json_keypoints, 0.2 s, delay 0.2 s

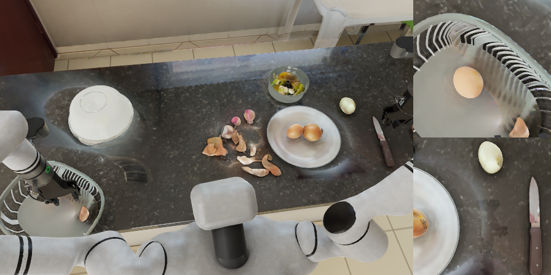R 273 -478 163, 0 -1 -100, -12 -99 1, 20. L 204 381 101, 0 0 -100, 14 -99 0, 44. Camera -137 69 883, 52 -7 -85, -13 -99 0
{"right": {"points": [273.0, -477.4, 283.2, 275.0, -458.3, 163.0, 270.1, -497.7, 163.3]}, "left": {"points": [203.2, 380.8, 220.8, 208.1, 349.4, 100.8, 199.0, 412.6, 100.9]}}

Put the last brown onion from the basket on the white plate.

{"right": {"points": [273.2, -477.4, 283.2, 275.1, -458.2, 163.1, 270.1, -498.0, 163.4]}, "left": {"points": [217.0, 405.6, 235.1, 232.5, 367.6, 115.1, 202.7, 444.0, 115.1]}}
